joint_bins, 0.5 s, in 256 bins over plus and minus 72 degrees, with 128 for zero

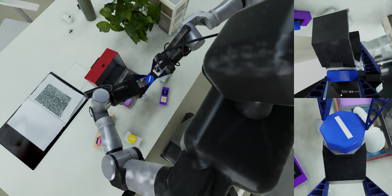R joints -41 -76 62 -124 -63 35 -114, 323 -135 120, 25 55 -80, 97 -15 20, 48. L joints -47 28 -37 -68 108 75 16, 327 -66 162, -27 -83 -48, 85 -44 28, 43. Camera 154 190 918, 15 -22 -96, -83 -56 0

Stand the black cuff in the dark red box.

141 132 117 119 135 138 186 10 130 132 125 121 130 122 72 0
